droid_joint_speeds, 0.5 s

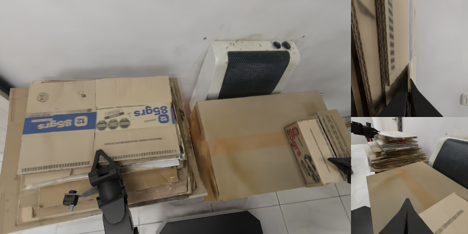R joints -17 58 51 -78 -32 38 -31, 369 -262 155, 45 87 -20, 89 -46 0, 0. L joints -3 -22 12 89 110 12 6, 450 454 174, 93 31 -19, 20 0 98, 2. Camera 315 322 733, 38 -15 -92, -12 -99 11

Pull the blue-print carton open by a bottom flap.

[0.00, 0.00, 0.00, 0.00, 0.00, 0.00, 0.00, 1.00, 0.01, 0.00, 0.00, 0.00, 0.00, 0.01, 0.00, 1.00]
